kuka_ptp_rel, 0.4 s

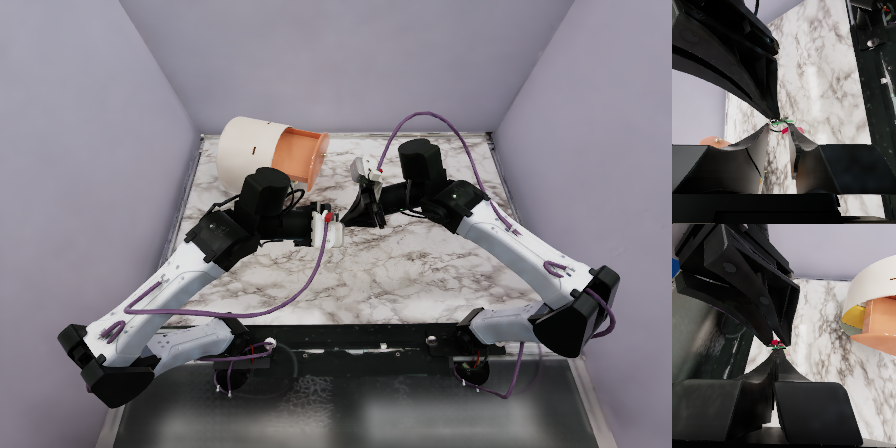R joints 38 79 75 -25 -54 -24, 208 20 299, -10 95 -28, 99 10 -2, 2. L joints -43 62 68 -37 31 50, 196 45 294, 20 -87 -45, -88 5 -47, 29. Camera -113 44 852, 49 -1 -87, -1 -100 0

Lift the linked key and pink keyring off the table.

R: PTP_REL {A1 -0.24, A2 -0.03, A3 0.00, A4 -0.14, A5 -0.13, A6 -0.13}
R: GRIP(0.0)
L: PTP_REL {A1 -0.36, A2 -1.00, A3 -1.07, A4 -0.88, A5 -0.33, A6 11.76}
L: GRIP(15.3)
